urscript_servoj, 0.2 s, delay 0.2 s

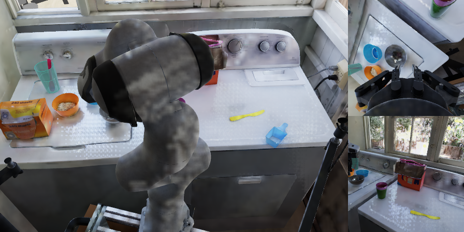R joints 33 -20 10 -161 16 155 18, 311 283 159, 14 21 -97, -53 -81 -25, 36. Camera -413 -142 959, 66 18 -73, 25 -97 -1
servoj([0.5718, -0.3434, 0.1813, -2.8130, 0.2834, 2.7089, 0.3073])
rq_move(147)

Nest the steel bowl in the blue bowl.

servoj([0.5808, -0.1200, 0.1630, -2.7850, 0.3296, 2.9016, 0.2337])
